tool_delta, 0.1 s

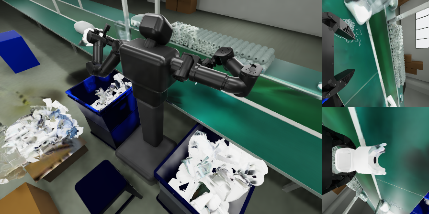R 320 669 1030, -14 74 66, -71 -54 45, 64. L -369 632 1356, 73 57 38, 47 0 -89, 94. Camera 847, 0 73 68, 100 0 0

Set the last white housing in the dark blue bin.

R515450453507497529459
